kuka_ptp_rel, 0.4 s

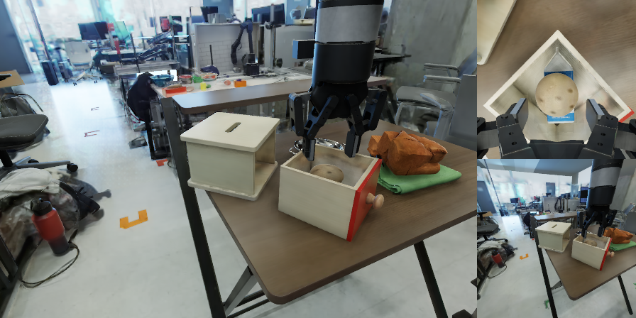R joints -173 -64 102 -128 -90 21, 576 200 108, -1 0 -100, -24 -97 0, 58. Camera 276 464 286, 84 -31 -45, -36 -93 -3

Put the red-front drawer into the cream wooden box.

PTP_REL {A1 -0.43, A2 -1.37, A3 1.66, A4 -0.35, A5 0.17, A6 6.75}
